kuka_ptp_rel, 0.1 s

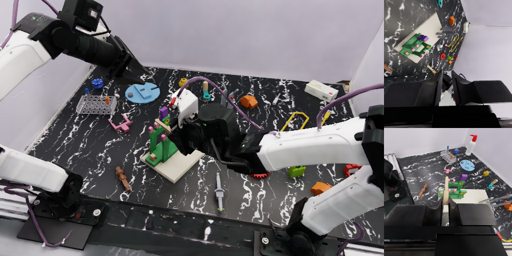R joints 71 70 34 22 15 -4, 169 48 185, 54 81 -23, 84 -52 15, 12. L joints -20 62 77 -57 15 -67, 234 137 313, 60 -49 -63, 35 -55 76, 24. Camera -351 -97 716, 71 13 -69, 18 -98 0

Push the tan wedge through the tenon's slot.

R: PTP_REL {A1 -0.61, A2 2.34, A3 -2.33, A4 4.98, A5 -1.90, A6 1.22}
R: GRIP(0.0)
L: GRIP(22.8)
